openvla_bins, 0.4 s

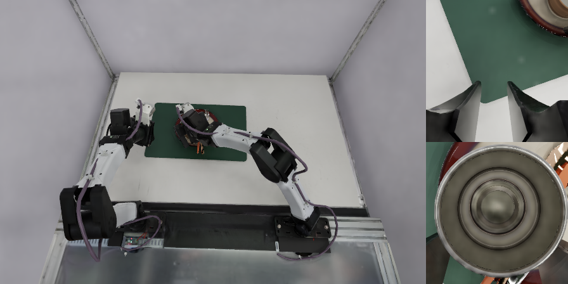R -89 -32 1051, -38 -18 91, 83 -49 25, 86. L -254 -27 966, 29 -28 92, 92 33 -19, 27. Camera 950, -1 -49 -87

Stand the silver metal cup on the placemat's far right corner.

123 123 133 129 127 128 236 128 128 128 128 128 128 76
